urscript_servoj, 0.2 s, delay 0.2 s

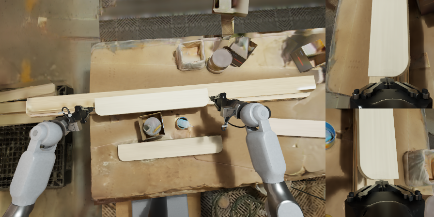R joints -140 -38 108 60 24 1 -60, 700 -338 164, 45 31 -84, 89 -2 46, 0. L joints 137 38 -105 -71 -27 11 55, 690 289 163, 46 -29 -84, -88 -6 -47, 0. Camera 522 -72 1088, 14 -1 -99, -7 -100 0
servoj([-2.4462, -0.6597, 1.8805, 1.0522, 0.4105, 0.0185, -1.0552]) # right
rq_move(255) # right
servoj([2.3936, 0.6700, -1.8322, -1.2307, -0.4750, 0.1964, 0.9621]) # left
rq_move(255) # left

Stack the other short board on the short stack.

servoj([-2.3808, -0.3630, 1.8770, 1.4288, 0.3790, -0.0193, -1.0654]) # right
servoj([2.3291, 0.4562, -1.8397, -1.6772, -0.4777, 0.3731, 0.9158]) # left
